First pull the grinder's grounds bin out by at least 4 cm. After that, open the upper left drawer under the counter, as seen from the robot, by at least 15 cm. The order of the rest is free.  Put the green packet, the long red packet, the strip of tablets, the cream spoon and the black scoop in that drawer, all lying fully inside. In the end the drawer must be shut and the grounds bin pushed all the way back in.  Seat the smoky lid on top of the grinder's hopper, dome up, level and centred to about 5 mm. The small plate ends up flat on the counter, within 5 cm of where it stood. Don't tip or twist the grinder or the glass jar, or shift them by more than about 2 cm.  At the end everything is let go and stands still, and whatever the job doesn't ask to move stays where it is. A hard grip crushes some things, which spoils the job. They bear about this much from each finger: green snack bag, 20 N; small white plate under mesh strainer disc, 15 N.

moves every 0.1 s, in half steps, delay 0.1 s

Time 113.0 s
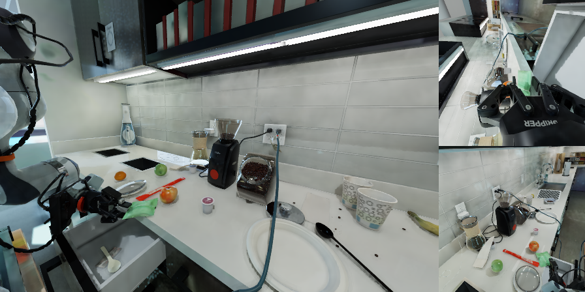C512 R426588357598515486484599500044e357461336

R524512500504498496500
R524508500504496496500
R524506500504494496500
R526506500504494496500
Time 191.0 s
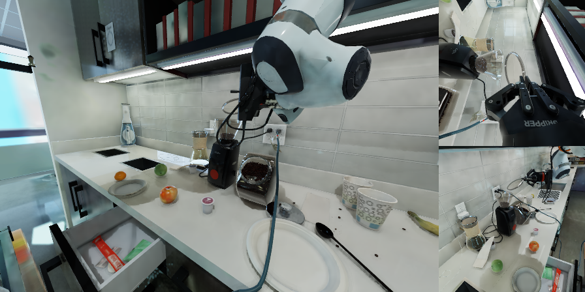C512 R524485389469500595500400500009e439434307

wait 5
R488514523510500503491
R481528547518500505491
R476540558523500508491
R475554562523500508491
R480558555524502506491
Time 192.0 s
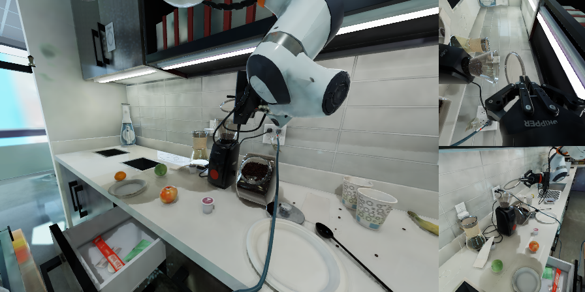C512 R521487397469490595505400491009e440435310

R485550545520502503491
R488538531516502501491
R490530523514502499491
R493524516512502497491
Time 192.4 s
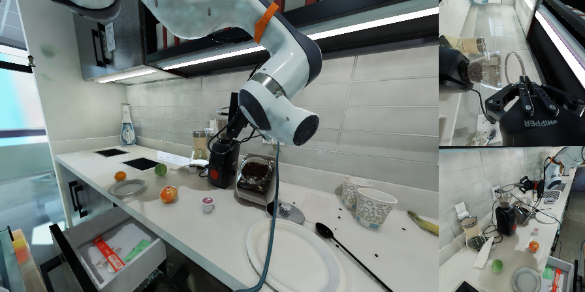C512 R518493404470482593508402483009e443440314

R495524512510502497491
R495524510508502497491
R495522508506502496491
R496524506
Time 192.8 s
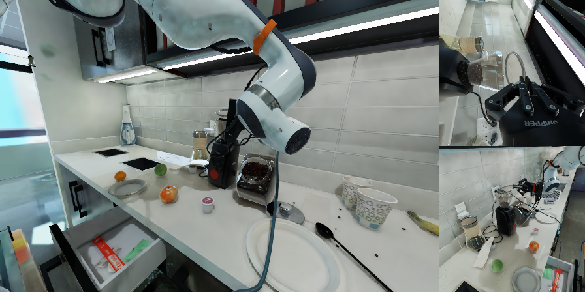C512 R518495406470478593509402480009e444441316

R498524506
R498526504
R498522502
R498518502
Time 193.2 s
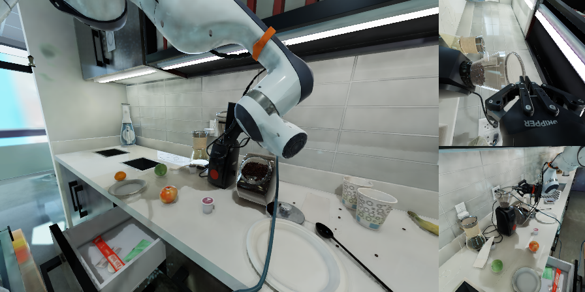C512 R517497407470478593509403479009e445442317

R500514500
R500510500
R500508500
R500506500
